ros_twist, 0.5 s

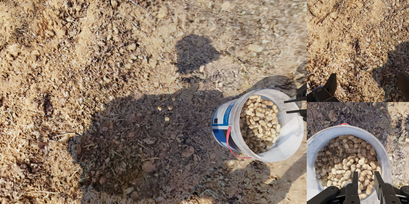R 511 -473 372, -2 20 -98, 99 13 0, 25. L 372 338 461, 46 -1 -89, 1 -100 2, 88. Camera 456 7 868, 13 -14 -98, -2 -99 14

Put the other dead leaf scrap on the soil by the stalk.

right_twist: {linear: {x: -0.009, y: 0.002, z: -0.258}, angular: {x: 0.00, y: 0.00, z: 0.00}}
right_gripper: {position: 0.025}
left_twist: {linear: {x: 0.000, y: 0.000, z: 0.000}, angular: {x: 0.00, y: 0.00, z: 0.00}}
left_gripper: {position: 0.088}
